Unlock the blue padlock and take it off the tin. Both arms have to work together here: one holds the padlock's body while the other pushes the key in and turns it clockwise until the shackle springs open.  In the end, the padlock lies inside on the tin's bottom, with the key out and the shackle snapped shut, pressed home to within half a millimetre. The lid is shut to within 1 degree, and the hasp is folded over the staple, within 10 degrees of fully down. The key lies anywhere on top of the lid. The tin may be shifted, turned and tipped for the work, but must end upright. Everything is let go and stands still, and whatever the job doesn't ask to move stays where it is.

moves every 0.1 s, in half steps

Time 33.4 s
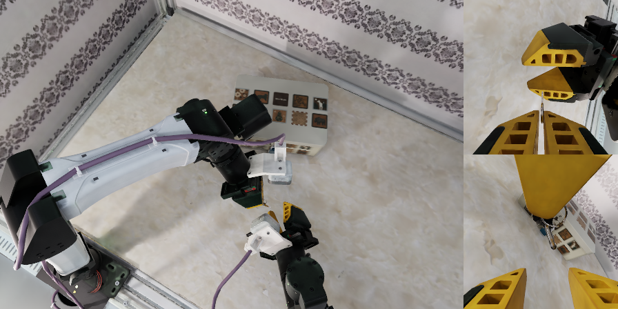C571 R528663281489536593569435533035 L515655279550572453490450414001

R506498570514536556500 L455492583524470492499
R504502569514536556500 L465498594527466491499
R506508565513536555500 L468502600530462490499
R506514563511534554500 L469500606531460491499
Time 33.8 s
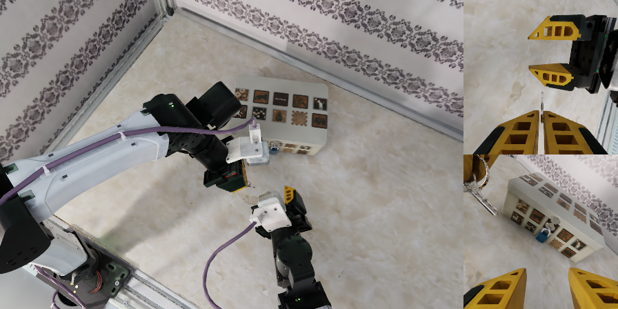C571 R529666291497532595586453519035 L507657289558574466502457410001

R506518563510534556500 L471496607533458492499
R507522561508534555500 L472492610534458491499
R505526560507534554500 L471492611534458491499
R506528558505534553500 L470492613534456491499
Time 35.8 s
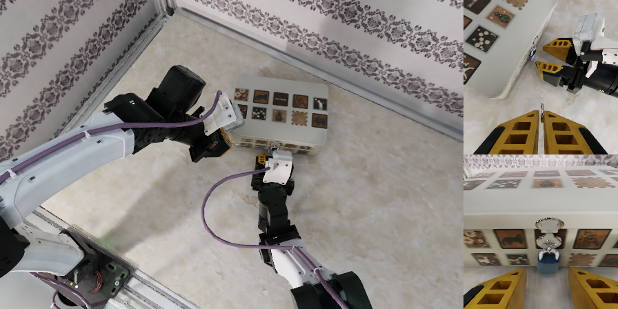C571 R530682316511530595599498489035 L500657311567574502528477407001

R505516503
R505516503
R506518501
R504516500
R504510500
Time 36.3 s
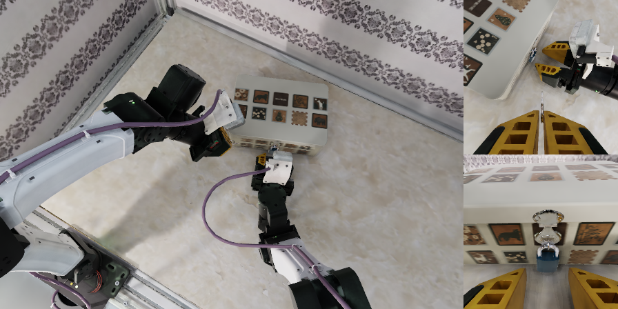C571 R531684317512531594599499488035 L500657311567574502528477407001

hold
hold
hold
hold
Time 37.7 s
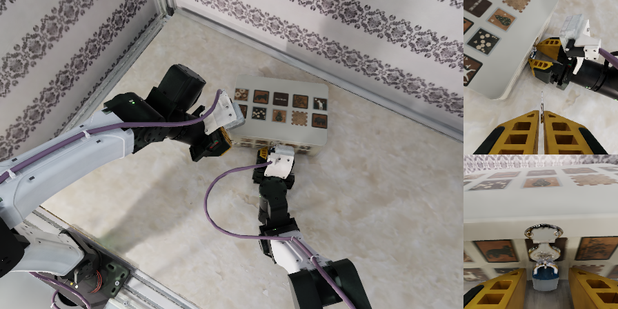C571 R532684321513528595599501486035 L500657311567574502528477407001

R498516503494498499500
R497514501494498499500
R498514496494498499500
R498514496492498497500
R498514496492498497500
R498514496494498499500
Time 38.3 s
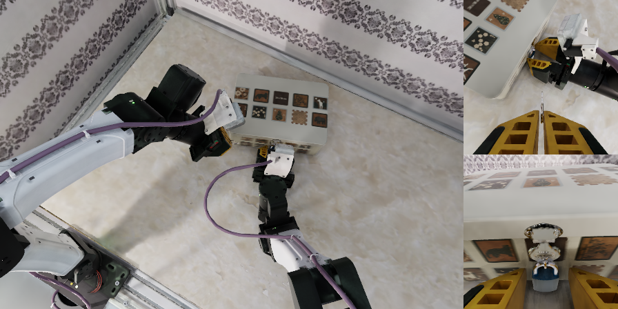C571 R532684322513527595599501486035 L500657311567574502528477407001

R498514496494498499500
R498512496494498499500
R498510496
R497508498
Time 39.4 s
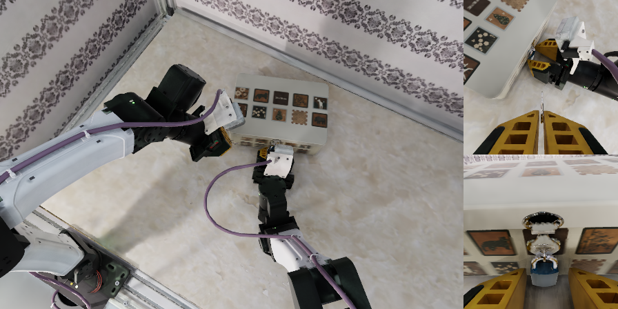C571 R532686322514530594599500486035 L500657311567574502528477407001

R499500506
hold
hold
hold
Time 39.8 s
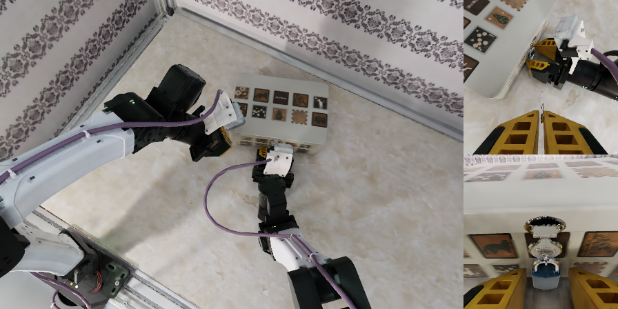C571 R532686322513530595599500486035 L500657311567574502528477407001

hold
hold
R503502499500500500494
R503500499500500500494
R503500499500500500488
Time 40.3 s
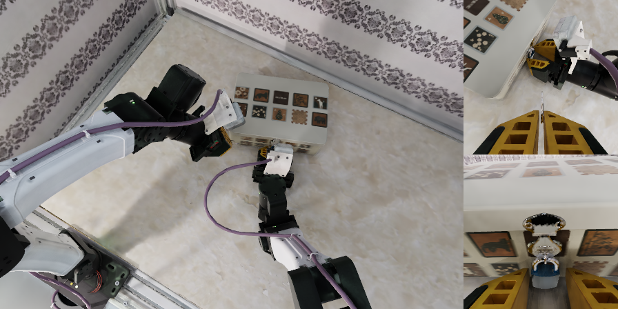C571 R532686322513530594599500486028 L500657311567574502528477407001

R500500500500500500488
R500500500500500500488
R500500500500500500488
R500498500501500498494
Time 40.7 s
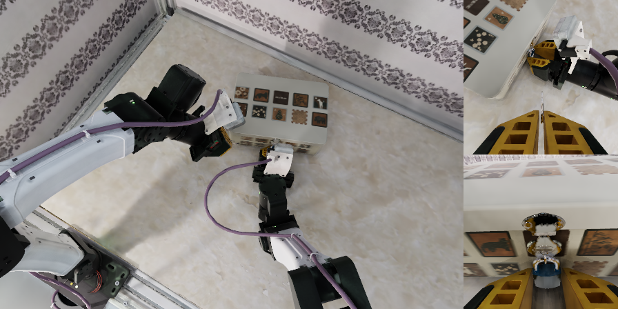C571 R532686322513530594599500486023 L500657311567574502528477407001

R500498500501500498494
R500498500500500500494
R500498500500500500504
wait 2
R501494491
R502488482
R501488468
R501488453500496500500
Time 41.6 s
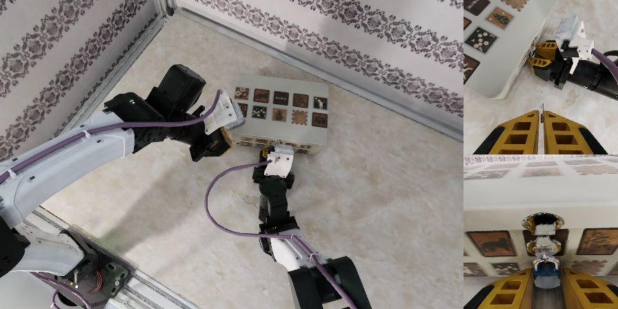C571 R532686321513530595599500486023 L500657311567574502528477407001

R501490434
R502490426498494499500
R500490417500492500500
R496490415501490498500
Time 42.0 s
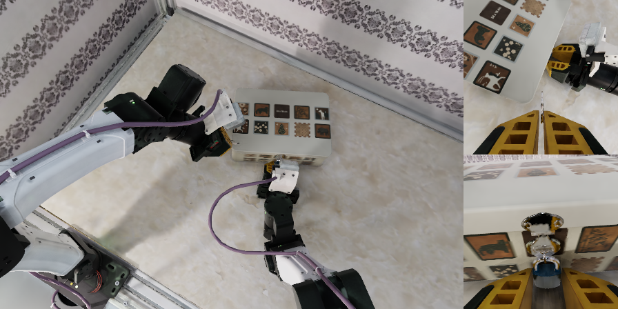C571 R534686312512530594599500487023 L500657311567574502528477407001

R493488413501490498500
R490488418501490498500
R485488437500492500500
R486488447500492500500
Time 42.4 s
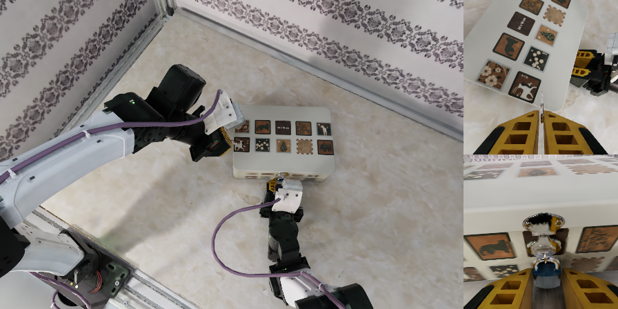C571 R535686300510531595599499490023 L500657311567574502528477407001

R486488451502492501500
R489488450502492501500
R488488455502494501500
R488488467500494500500
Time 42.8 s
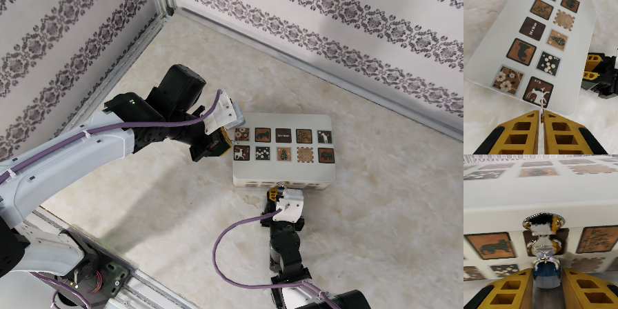C571 R535686295509530595600500491023 L500657311567574502528477407001

R489488469
R489488469
R489488465
R489488465
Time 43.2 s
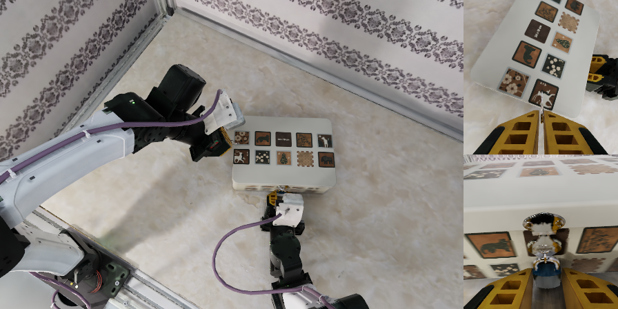C571 R535686293508531595600499492023 L500657311567574502528477407001

R491488466502494501500
R492488471
R492488476
R492488483
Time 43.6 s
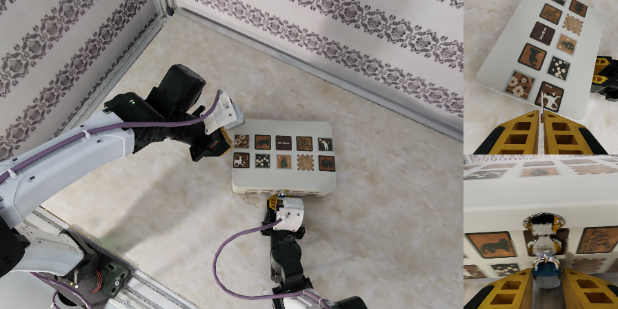C571 R534686291507530595600500493023 L500657311567574502528477407001

R492488483
R492488483
R492488483
R491488487
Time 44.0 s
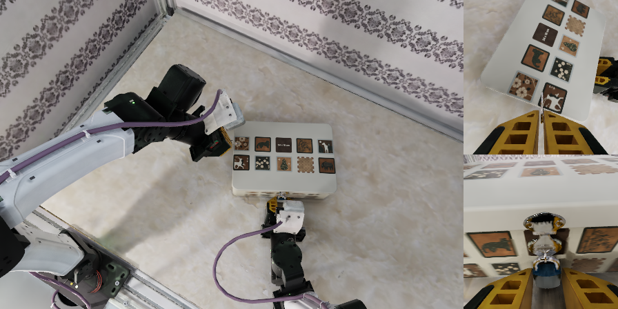C571 R534686289507531595600500493023 L500657311567574502528477407001

R492488495
R494490501
R498490503
R501492503
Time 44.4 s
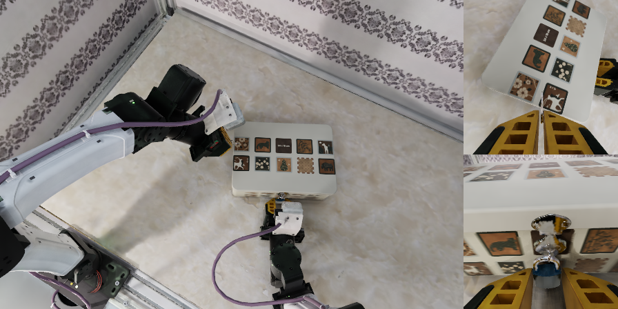C571 R533685288505531595600500495023 L500657311567574502528477407001

R501494503
R501496503
hold
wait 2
R498498499494502513500
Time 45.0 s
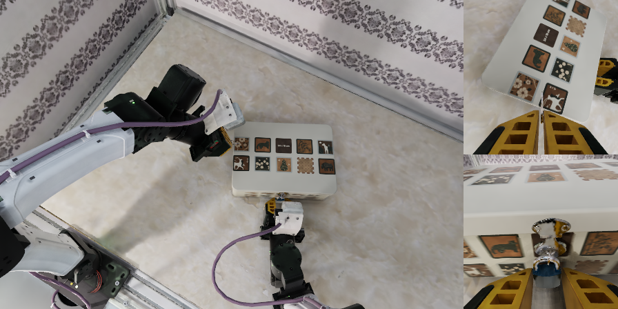C571 R533685288505530595600500495023 L500657311567574502528477407001

R495498497488504528500
R493496496481506542500
R490500496478508550500
R492504497476508553500
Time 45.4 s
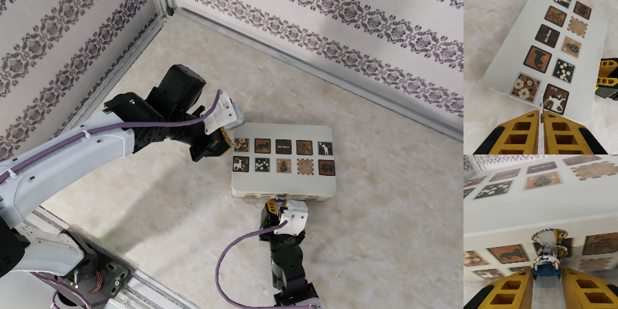C571 R531683287501538593598516493023 L500657311567574502528477407001

R491510499475508555500
R493508500474508557500
R493506500473508559500
R493502500473508559500
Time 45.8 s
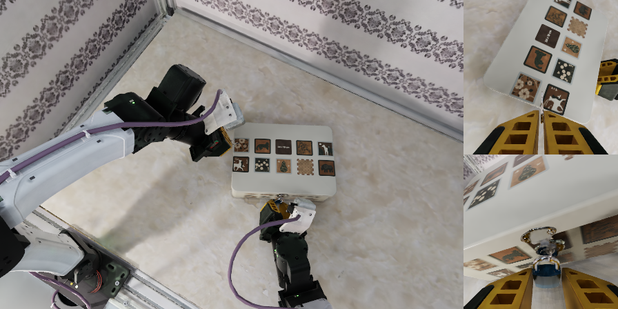C571 R530684286493548588591539487023 L500657311567574502528477407001

R490498501476508558500
R490496501480504558500
R489494503483502560500
R488492504488500561500
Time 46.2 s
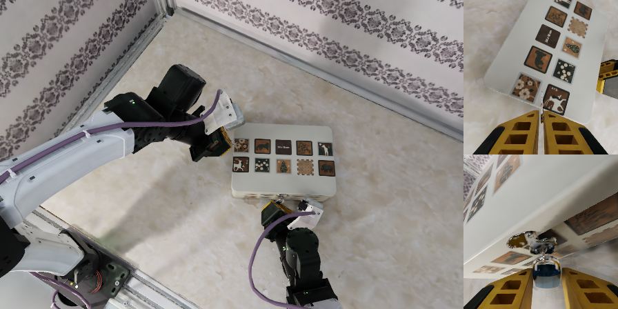C571 R530685285482552583578560480023 L500657311567574502528477407001

R485488505490498562500
R484482507491496563500 L502504489
R484480507494496562500 L504508482
R484476507496496563500 L509516470500496500499
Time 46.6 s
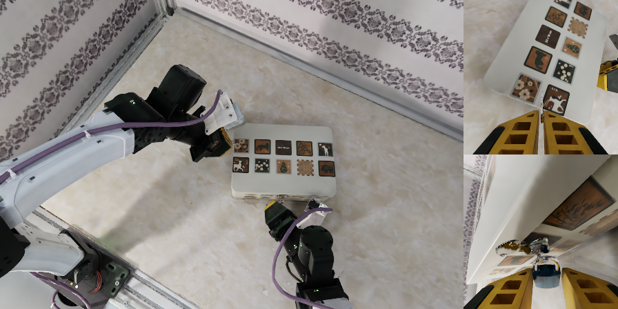C571 R528684284468550580558577475023 L501657310567574501528476407001

R483476508497496562500 L512522458
R487480506496496563500 L512522454501492498499
R490488505494496562500 L513506464508490495499
R491492504494494562500 L515496472513486491499
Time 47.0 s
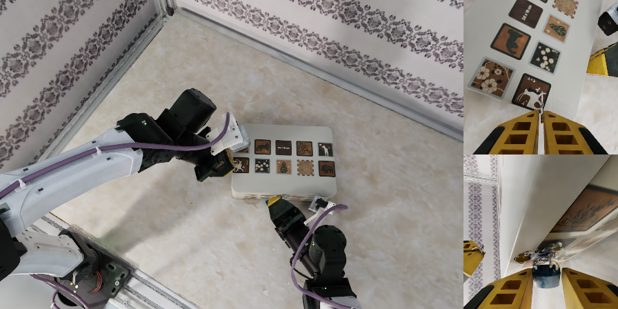C571 R527680285454540579534590474023 L502664300565576496528472408001

R491494499494494562500 L518494476513486491499
R492492497494494562500 L518500476513486491499
R493492496494494562500 L518502476511486493499
R495488497494494562500 L518502476513486491499
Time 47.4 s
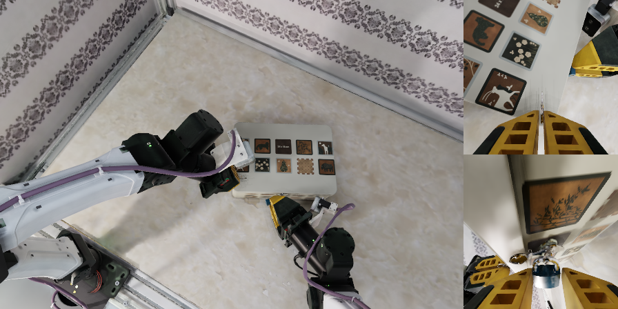C571 R526679286444528578508595471023 L505667293565576497529472408001

R497486498495494561500 L518500476513484491499
R498488496497496546500 L518498478513484491499
R498492496498496529500 L518498478513484491499
R500496496499496516500 L518498478513484491499
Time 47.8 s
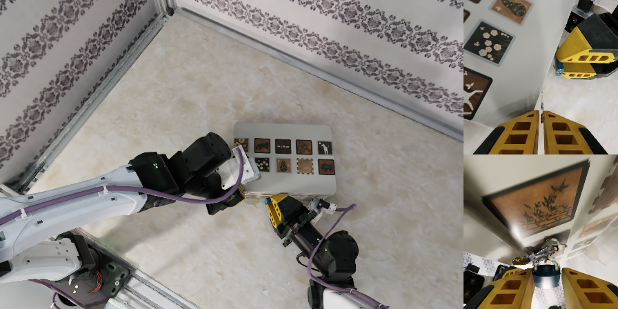C571 R525677286439518577489594469023 L507669285564576499531473409001

R500502496501498510500 L515502476511484490499
R502506497501498506500 L517500480511484490499
R502506497 L518494486512484489499
R504506498 L517488496513484487499
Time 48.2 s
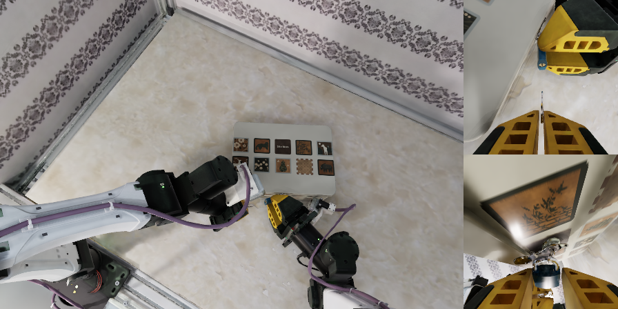C571 R525677285437516576487594469023 L509673278564577500532473409001

R504506498 L516492505512484489499
R503506499 L517494511512486489499
R501506498 L518494513512488489499
R501506498 L518500516509488489499
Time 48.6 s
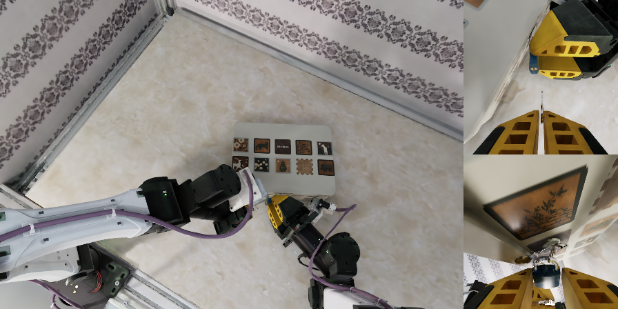C571 R525676285437515576486594470023 L511672277566575502533474410001

R501506498 L517506518509490494499
R500506500 L516514519508490495499
R502504501 L517514518508492495499
R502504501 L515502517509492494499
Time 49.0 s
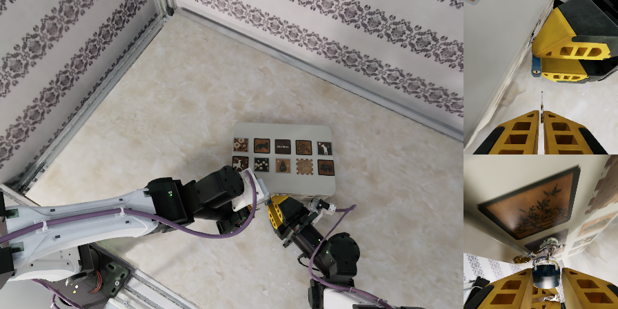C571 R525677285437515576486594470023 L512675277565576502535473410001

L514494516510492492499
L514490516510492492499
L513490517510492492499
L511490516510492492499
L511490516510492492499
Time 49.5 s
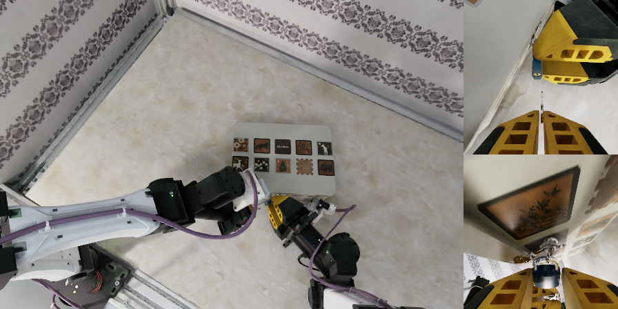C571 R525677285437515576486594470023 L513675278565576504535474410001

L509492515507494493499
L505496510506496494499
L500502504
L496506502
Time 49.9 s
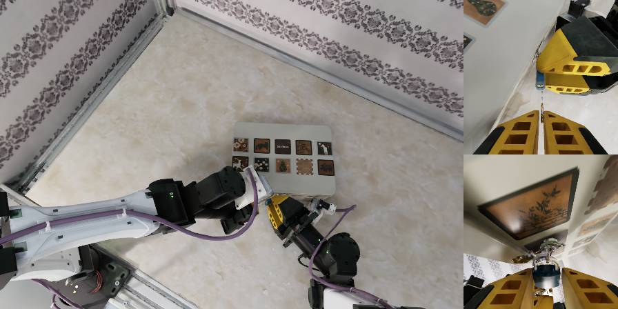C571 R525677285437516576486594469023 L515674279568573508536476410001

L494506499
hold
hold
hold
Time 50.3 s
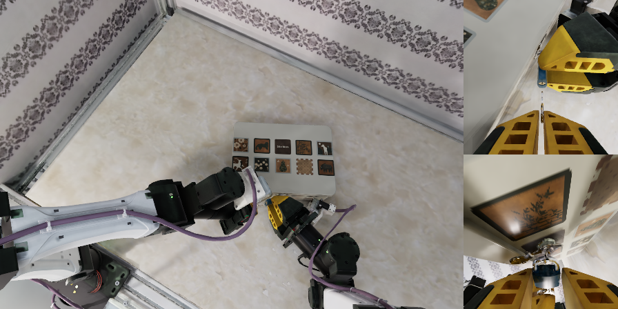C571 R525677285437516576486594469023 L514675279567573508537476410001

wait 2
L503498499
L506498501
L508498503498500499499
L511496505
L511496505
L511496505
L510496506
L510496506
L511494505
L510490504
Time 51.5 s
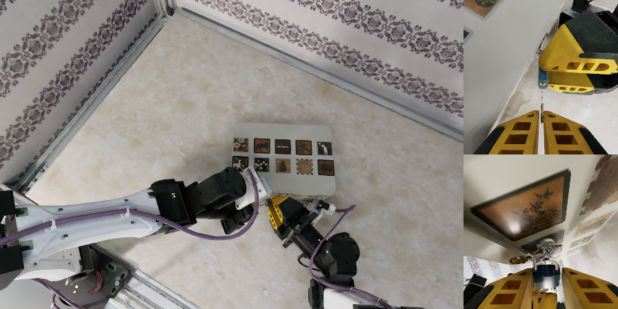C571 R525677285437516576486594469023 L515675280567574508537476410001

L506492501
L502496501
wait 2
L503500499
L503502502
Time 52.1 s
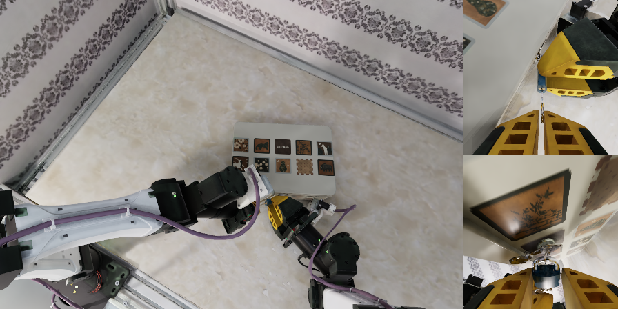C571 R525677285437516576486594469023 L516674280568573508537476410001

L505502503
L505504503
L506504501
L508502503
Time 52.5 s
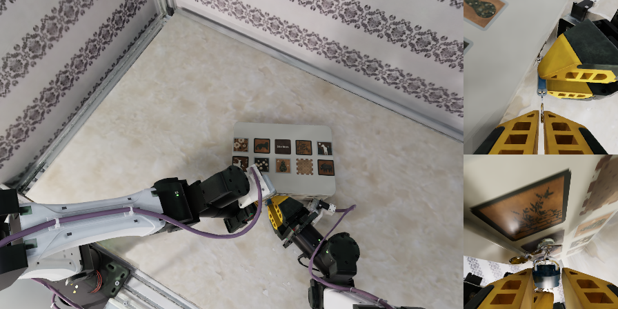C571 R525677285437516576486594469023 L516675280567573508537476410001

L508502503
L510502504
L506502501
L504500500
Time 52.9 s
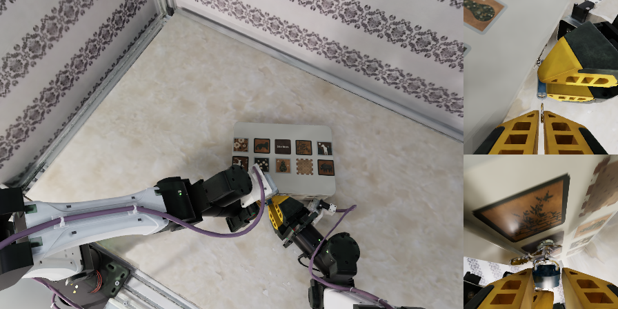C571 R525677285437516576486594469023 L517675281567574508537476410001

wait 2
L506502501
L510502504
L511502505
R496498500 L514502504
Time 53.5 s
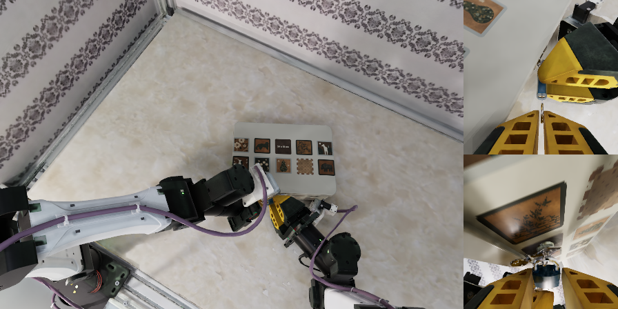C571 R526678285438517577486594468023 L519675281567574508537476410001

R496498500 L513504506
R494496499 L514504504
R494496499 L510502504
R494496499 L506502501
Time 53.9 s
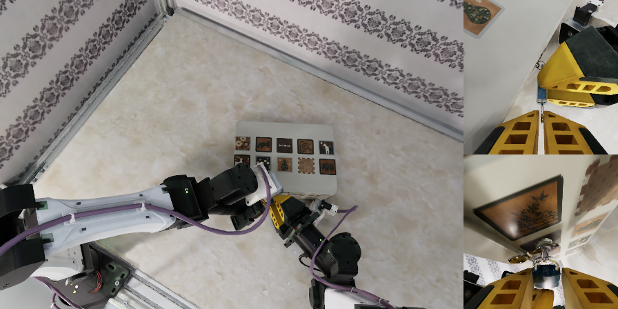C571 R526678286439517577486594468023 L520675281567574508537476410001

R494496499 L504502500
R494496499 L504502500
R494496499 L503502502
R494496499 L504502500
R494496499 L504502500
R494496499
R494498499
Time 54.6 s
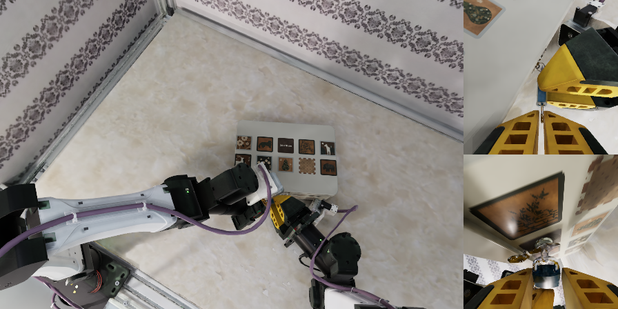C571 R526678286439517577486594468023 L520676282567573508537476410001

R497498498
R497498498
R497498498
R497498498
R497498498
R497498498 L500500500511504505499
R497498498 L500500500525508509499
R497498498 L500500504536510513499
R497498498 L499500506546510517499
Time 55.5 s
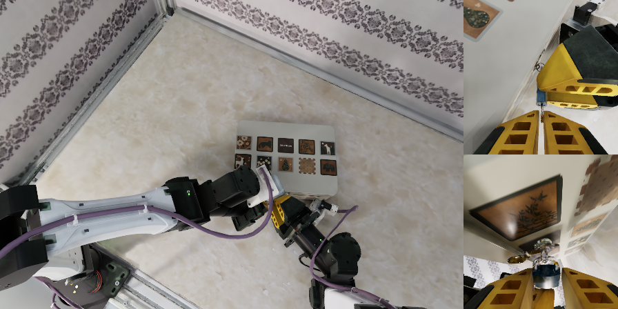C571 R526678286439517577486594468023 L521676282566574512535484408001

R495496497 L496498507552512518499
R495496497 L495498508554512519499
R495496497 L495496508554512519499
R495496497 L495496508554512519499
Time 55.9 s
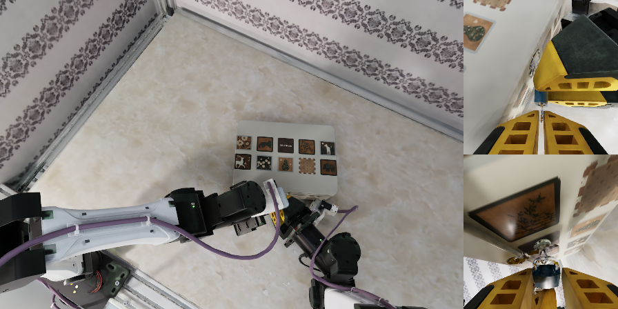C571 R526678286439517577486594468023 L520676282561575526530507405001

R495496497 L495496508554512519499
R495496497 L496496510554512519499
R497496498 L496496510554512519499
R497496498 L496496510554512519499
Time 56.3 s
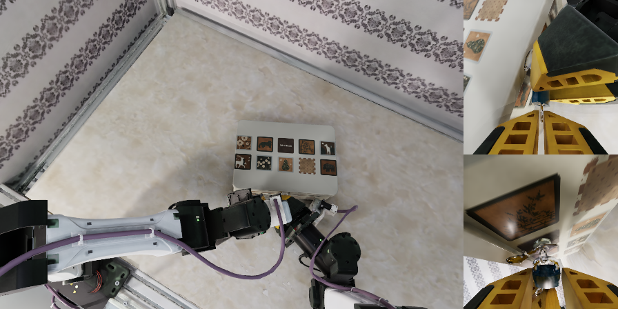C571 R526678286439517577486594468023 L520676282557572539523531408001

R497496498 L496496510554514519499
R497496498 L496494510555514518499
R497496498 L497496508542510512499
R498496499 L497496508527506505499
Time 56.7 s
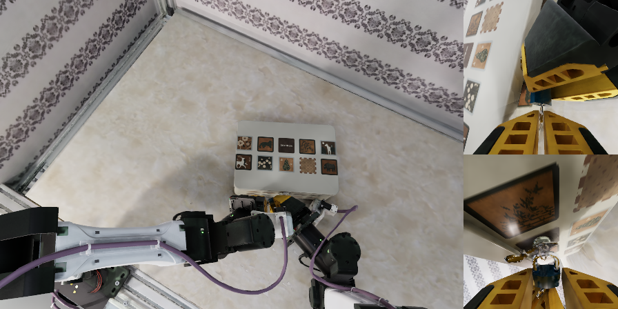C571 R526678286439517577486594468023 L520675283554568549514551415001

R498496499 L497496508517504503499
R497496498 L499496506512502500499
R498496499 L499496506510500499499
R498496499 L499496506510500499499
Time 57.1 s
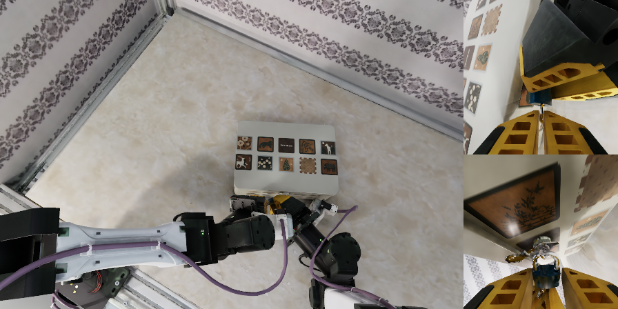C571 R526678286439517577486594468023 L520675283554568550512553416001

R498496499 L499496506508500498499
R497498498 L499498506508500498499
L499496506508500498499
L499496506508500498499
L499498506508500498499
L499496506508500498499
L499496506508500498499
L499498506494496494499
L497498505479492489499
L499498502467490484499
L498498499455488481499
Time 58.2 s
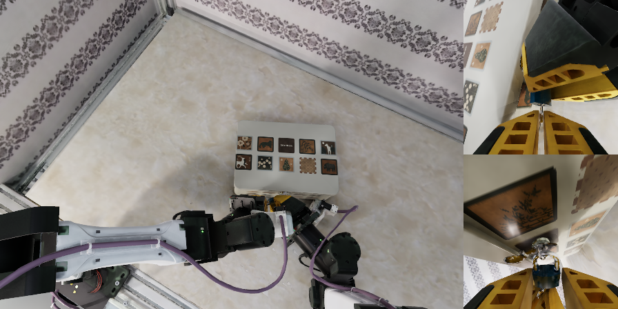C571 R527678286439517578486594468023 L521676283555569547516546413001

R497496498 L497494498449488480499
R495494497 L495494497446486481499
R493494496 L494494494445486482499
R493494496 L494494494447486483499
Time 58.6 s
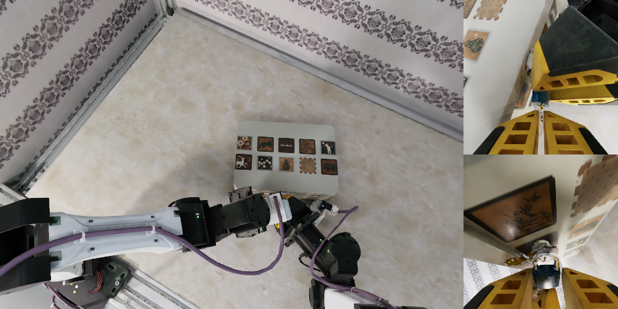C571 R527678286440518578486594468023 L521676283560573533525522406001

R493494496 L493494493446486485499
R493494496503494502500 L493494493446486485499
R493492496503494502500 L493492493446486485499
R493492496503494502500 L493492493446486485499
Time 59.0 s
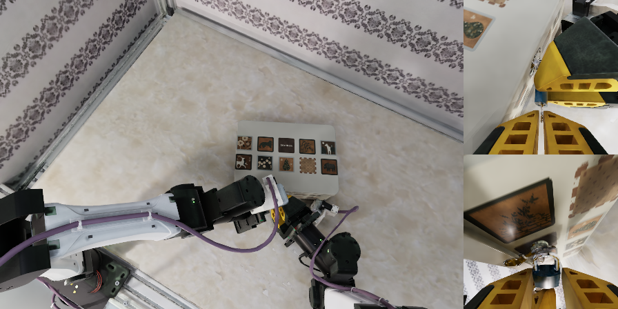C571 R527679286440518578486594468023 L521676282564575518531496405001

R493492496503494502500 L489492491450486485499
R493492496503494502500 L487492490456488487499
R493492496 L480490490472490492499
R493494496 L472490488484494495499
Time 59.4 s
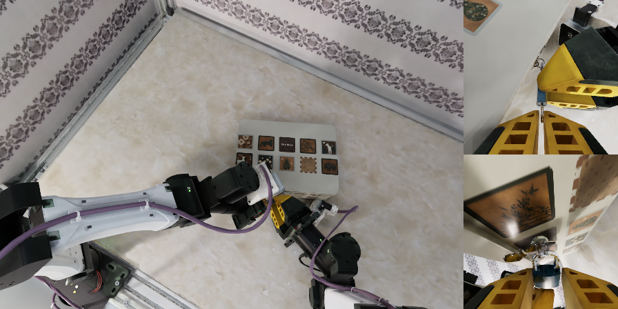C571 R526678286439517577486594468023 L521676282567574507536476410001

R495494497 L466490486494496499499
R497496501 L461488487
R504500505 L460490489500498500499
R508504505498506499500 L458494488501500503499
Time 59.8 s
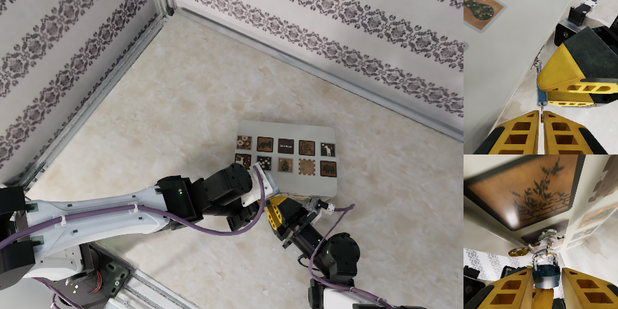C571 R524676284434514574486594470023 L518674280568573507536475410001

R514508508497510498500 L448482477
R520510510497512498500 L440468467
R523516512500514486500 L430456457
R531526515499520471500 L426448452
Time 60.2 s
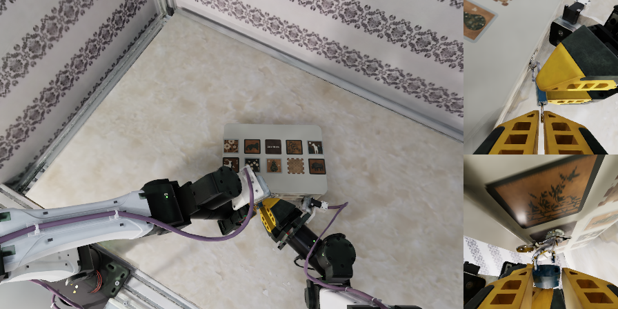C571 R518673283429510570489596475023 L513671278568572508536476410001

R541540518501526456500 L427444447
R552558523498532447500 L427444440
R564578526486538454500 L438460445495504504499
R575598528483544447500 L451478450492506505499
